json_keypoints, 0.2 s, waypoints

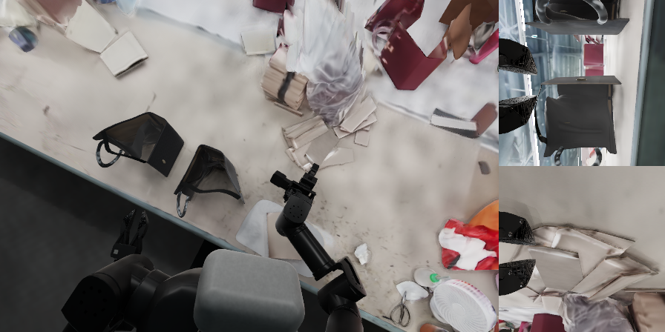R 598 -85 31, 81 -8 -58, 58 -5 81, 19. L 119 439 152, 97 25 0, -25 97 0, 27. Camera 159 17 1117, 29 13 -95, 43 -91 0
{"right": {"points": [501.4, -75.0, 101.4, 587.2, -83.9, 15.7, 609.6, -86.0, 47.0]}, "left": {"points": [2.5, 409.3, 151.8, 112.7, 462.4, 152.1, 124.6, 416.6, 152.3]}}

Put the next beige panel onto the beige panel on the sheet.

{"right": {"points": [502.3, -83.0, 98.6, 587.9, -89.5, 12.4, 610.7, -91.5, 44.3]}, "left": {"points": [2.6, 409.2, 151.9, 112.8, 462.5, 152.2, 124.8, 416.2, 152.3]}}
